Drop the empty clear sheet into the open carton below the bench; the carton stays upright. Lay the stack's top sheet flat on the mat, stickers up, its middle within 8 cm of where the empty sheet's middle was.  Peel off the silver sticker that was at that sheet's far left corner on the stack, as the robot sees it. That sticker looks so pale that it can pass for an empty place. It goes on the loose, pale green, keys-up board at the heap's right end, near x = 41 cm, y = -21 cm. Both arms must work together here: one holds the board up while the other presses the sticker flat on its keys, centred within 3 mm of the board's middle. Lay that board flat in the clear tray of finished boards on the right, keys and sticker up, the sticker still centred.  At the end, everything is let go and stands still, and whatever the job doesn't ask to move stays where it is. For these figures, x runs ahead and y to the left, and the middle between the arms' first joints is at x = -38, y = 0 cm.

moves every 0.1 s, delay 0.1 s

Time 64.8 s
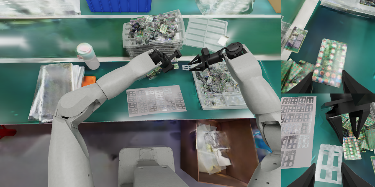C569 R577644349419558495492499600037e651628248 L557661360563574525534502406042e438617279

R501503499503500499500e505494497 L497480490501505500490
R501501500503499499500 L498483489500505500490
R500498501504499500500 L498484488500505499490
R500498501503499500500 L497483492501504499490
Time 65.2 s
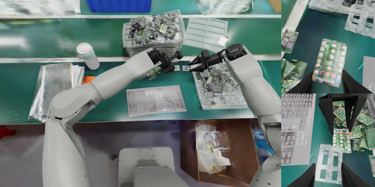C569 R578645348420559497492494599037e652627247 L556656354564574519527501404042e434613278

L496485495501503499490
R501501500502499500500 L498486497502503499490
L499487497
R501501500502500500500 L499487496501502499490
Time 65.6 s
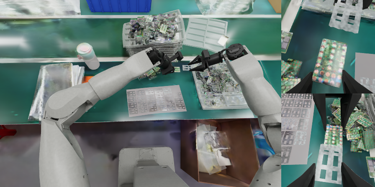C569 R578645349420559498490491599037e652627247 L555654351565574515523500403042e432611278

L499487496501502499490
R500501499502499499500 L498487498501502499490
Re502495499 L499488500
L499490503
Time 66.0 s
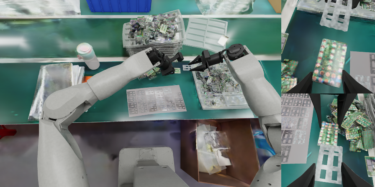C569 R578645349420560498490489599037e653627247 L555653348565575513520499402042e431610278

R500498501 L500490503
R500497501 L500490503
L500490503
L500490503
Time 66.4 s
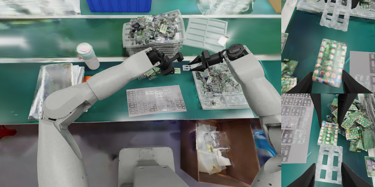C569 R578645349420560499490489599037e653626247 L555653348565575513520499402042e431610278

L500493503
L499496502
L499498501
L500498501
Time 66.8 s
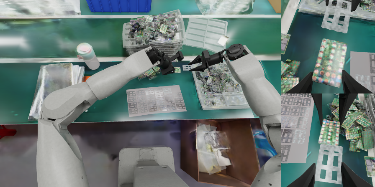C569 R578645349420560499490488599037e653626247 L555652349566574513520500402042e431609278

hold
hold
hold
hold
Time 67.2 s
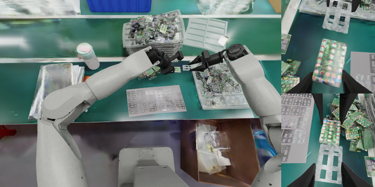C569 R578645349420560499490488599037e653626246 L554651349566574514520500402042e431609278

hold
R492499500507499501500
R484498499514498502500
R479499496517496501500
R480503495516496501500
R480504496515497501500
